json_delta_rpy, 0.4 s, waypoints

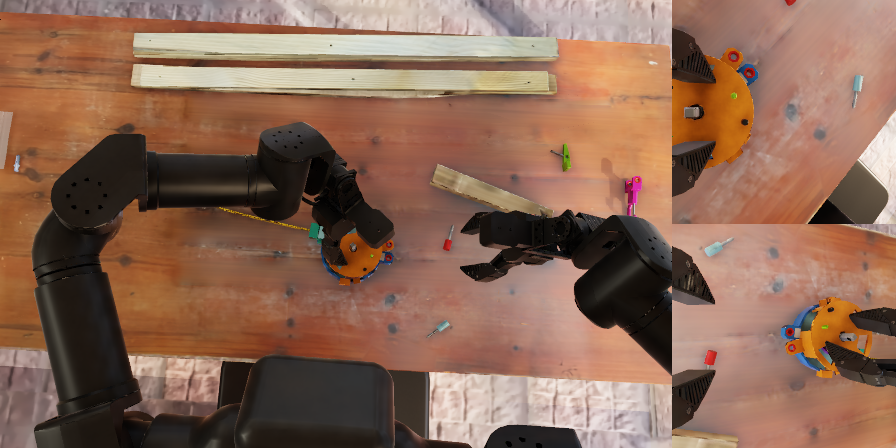R 338 -251 129, 0 42 -91, 100 1 0, 62. L 335 -44 78, -24 -21 -95, -69 72 1, 56. Camera 141 -22 1122, 22 2 -97, 7 -100 0

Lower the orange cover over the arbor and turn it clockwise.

{"right": {"rotation": {"roll": 0.0, "pitch": 0.1, "yaw": 0.0}}, "left": {"position": {"x": 1.0, "y": 2.6, "z": -2.7}, "rotation": {"roll": -2.5, "pitch": 1.6, "yaw": 0.0}, "grip": 0.15}}
